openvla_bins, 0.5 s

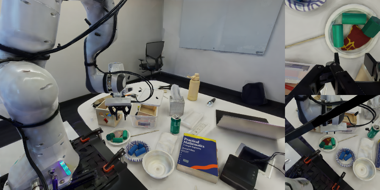R -133 145 863, 2 90 43, -100 2 0, 47. Camera 649, -2 -90 -44

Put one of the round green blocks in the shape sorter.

135 149 130 129 122 126 135
